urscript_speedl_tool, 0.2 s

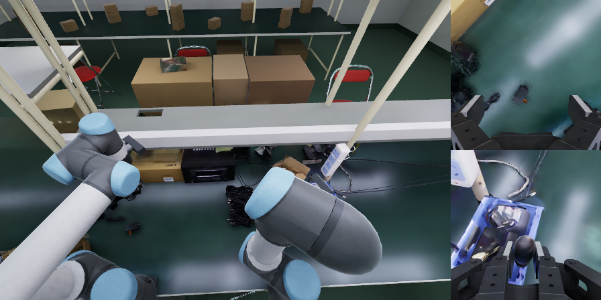R 426 829 443, 64 71 30, 41 0 -91, 20. L -355 650 418, 0 100 1, 78 1 -63, 85. Camera 967, 0 75 66, 100 0 0

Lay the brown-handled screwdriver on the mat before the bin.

speedl(in_tool([0.017, 0.001, -0.019, 0.00, 0.00, 0.00]), a=5) # right
rq_move(255) # right
speedl(in_tool([0.000, 0.000, 0.000, 0.00, 0.00, 0.00]), a=5) # left
rq_move(0) # left
